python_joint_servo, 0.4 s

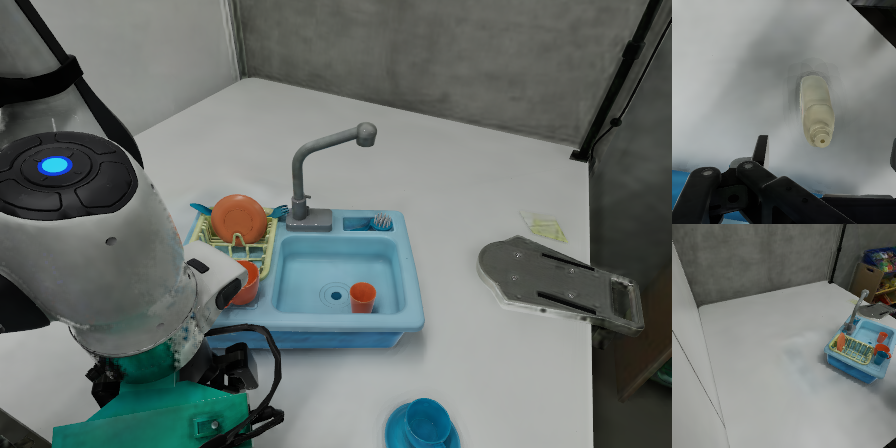R joints -10 20 -2 -154 65 174 -112, 346 -127 111, 9 7 -99, -59 80 1, 88. Camera 211 -355 566, 70 31 -64, 42 -91 2
arm.servo_j([-0.170, 0.341, -0.036, -2.694, 1.135, 3.039, -1.947])
arm.gripper.move(0.088)

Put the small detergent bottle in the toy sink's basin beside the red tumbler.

arm.servo_j([-0.338, 0.536, 0.148, -2.552, 1.432, 3.144, -2.277])
